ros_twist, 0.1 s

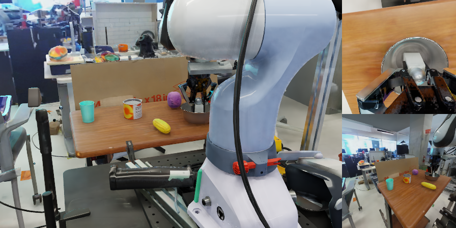R 527 -124 41, -1 1 -100, 7 100 0, 31. Camera -471 266 440, 89 -26 -37, -28 -96 0

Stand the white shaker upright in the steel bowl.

twist: {linear: {x: 0.000, y: 0.000, z: 0.000}, angular: {x: 0.00, y: 0.00, z: 0.00}}
gripper: {position: 0.006}
